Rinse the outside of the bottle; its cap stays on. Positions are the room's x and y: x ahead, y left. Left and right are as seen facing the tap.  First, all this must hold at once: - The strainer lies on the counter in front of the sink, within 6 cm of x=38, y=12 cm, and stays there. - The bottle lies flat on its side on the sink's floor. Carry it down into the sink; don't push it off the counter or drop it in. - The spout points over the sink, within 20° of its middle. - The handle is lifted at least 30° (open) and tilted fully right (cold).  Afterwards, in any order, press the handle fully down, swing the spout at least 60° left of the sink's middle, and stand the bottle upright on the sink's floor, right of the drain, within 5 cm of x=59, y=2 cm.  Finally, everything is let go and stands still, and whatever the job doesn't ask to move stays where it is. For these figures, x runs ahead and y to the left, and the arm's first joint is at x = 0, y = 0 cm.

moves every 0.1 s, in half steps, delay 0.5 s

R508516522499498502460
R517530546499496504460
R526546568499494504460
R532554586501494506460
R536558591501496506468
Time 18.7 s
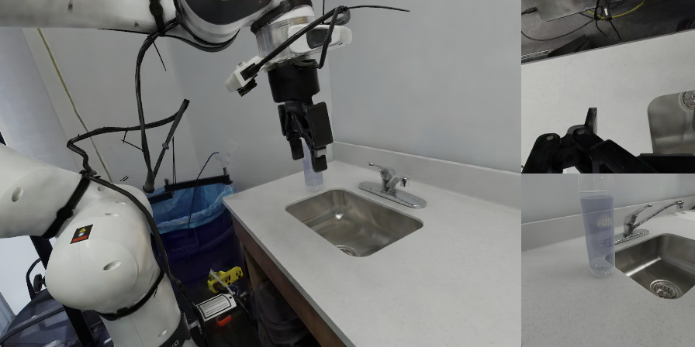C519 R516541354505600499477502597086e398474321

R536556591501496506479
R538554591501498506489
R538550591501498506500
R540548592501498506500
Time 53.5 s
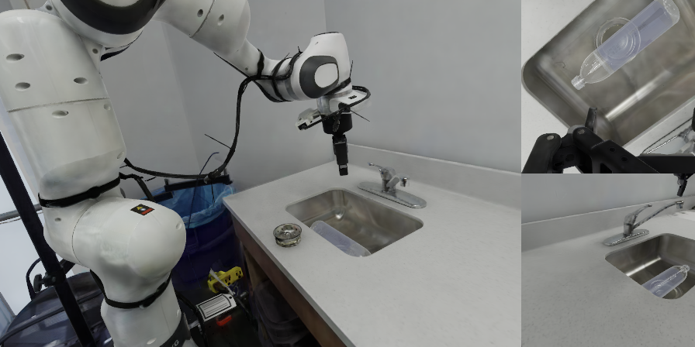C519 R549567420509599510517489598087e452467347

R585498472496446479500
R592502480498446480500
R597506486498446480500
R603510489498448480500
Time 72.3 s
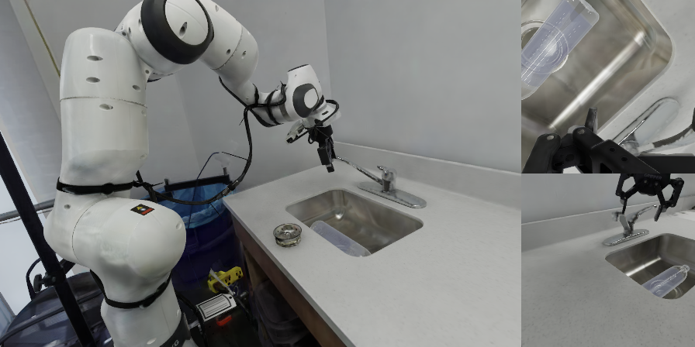C519 R553580463525596512537479591087e461478373

R508514532510526513500
R492518491511526519500
R484518478510520520500
R473518459510520523500
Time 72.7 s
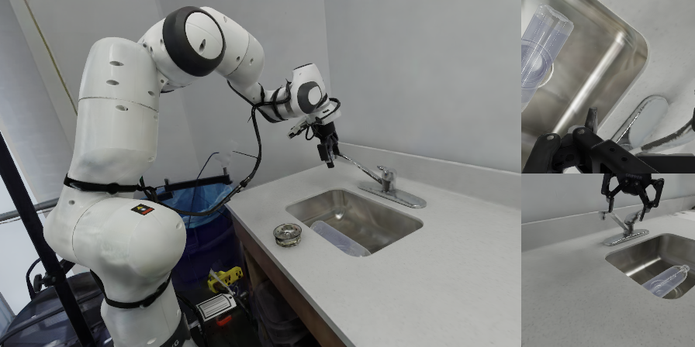C519 R557580472524597511553478582087e464484379

R460516447513520525500
R451512439515522529500
R446510433517522531500
R443508430518520532500
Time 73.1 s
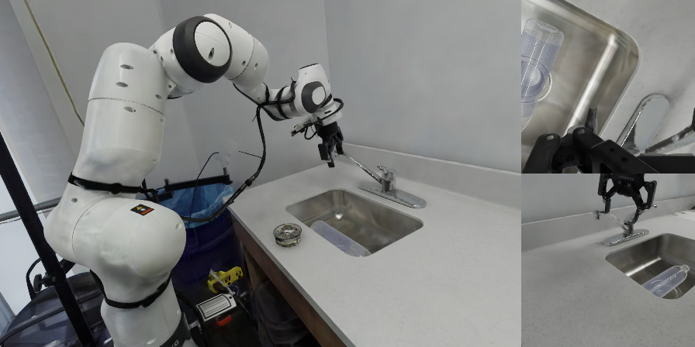C519 R559582470520597511562479575087e466485380

R442508432518518532500
R443514436519516530500
R447518438519516530500
R448524440521516529500
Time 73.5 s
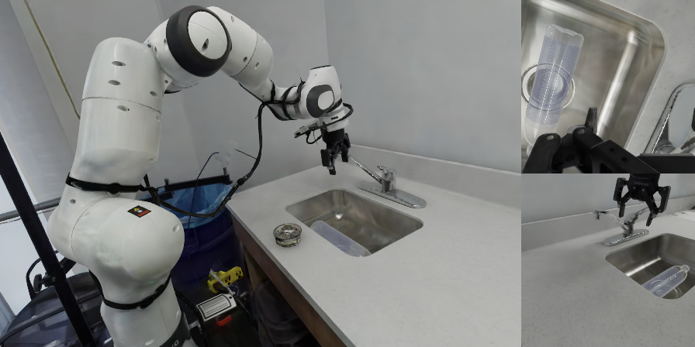C519 R556585457508599513575485565087e466481374

R458538450520516526500
R466552459521514522500
R473562469522512520500
R483546489519508512500
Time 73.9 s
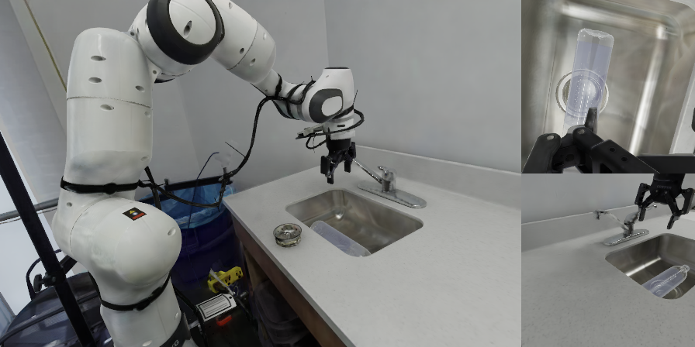C519 R550589443495598519583493555087e465477367

R499554502518506506500
R507564513518506503500
R514576518519506502500
R519574518514506501500
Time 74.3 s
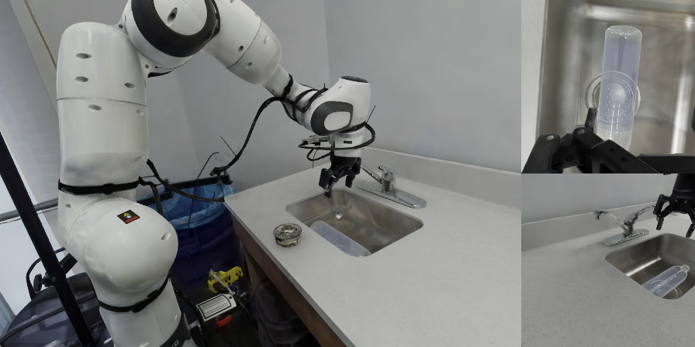C519 R545596433485596525587501549087e466476363

R524570518513504500500
R524560521511504499500
R523550526512504497500
R525544527512502497500
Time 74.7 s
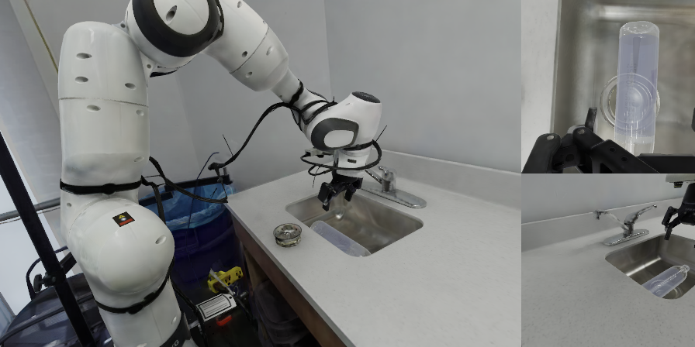C519 R543605428480592533589503546087e469477363

R524538528511502496500
R525532527510502497500
R524530528508502496500
R525528530508502496500
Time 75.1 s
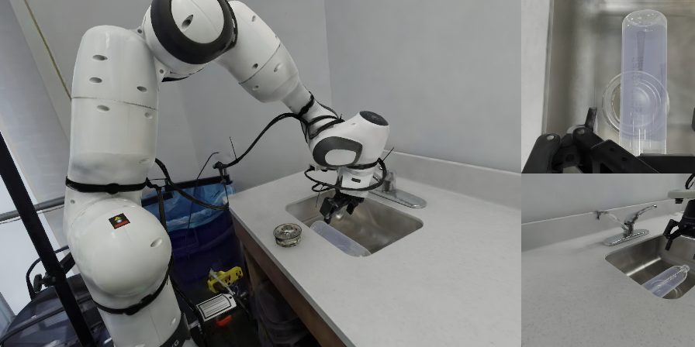C519 R543613426479591535589504545087e472479365

R527528531509504495500
R527526531509504495500
R527522531508502496500
R525516530506502495500
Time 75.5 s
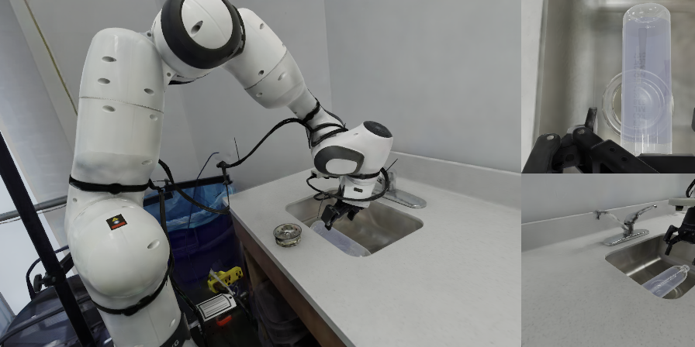C519 R543617426478590537590504544087e474481365

R527512531506502495500
R525510532506502495500
R527510534506502495500
R524510528505502496500
